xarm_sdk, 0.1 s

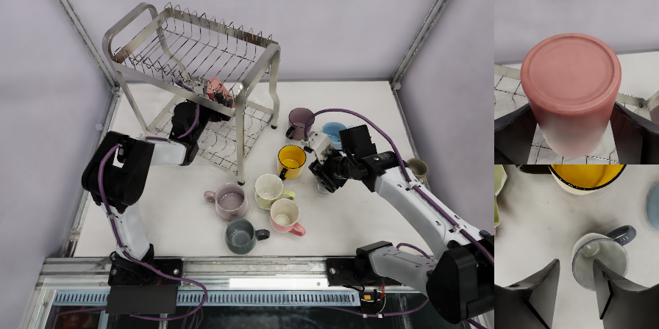R 249 -208 110, 42 38 -82, 76 -64 9, 39. L 509 109 168, 93 -36 0, -35 -92 18, 76. Camera -126 2 848, 50 2 -87, 0 -100 -2
right.set_servo_cartesian([248.9, -207.7, 110.2, 173.6, -34.2, 53.8])
right.set_gripper_position(366)
left.set_servo_cartesian([509.2, 108.5, 168.4, 90.9, -79.5, 67.9])
left.set_gripper_position(707)

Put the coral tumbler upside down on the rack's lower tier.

right.set_servo_cartesian([245.8, -210.5, 86.4, 174.5, -32.2, 51.8])
right.set_gripper_position(373)
left.set_servo_cartesian([538.3, 104.9, 140.0, 157.1, -81.8, 4.4])
left.set_gripper_position(328)
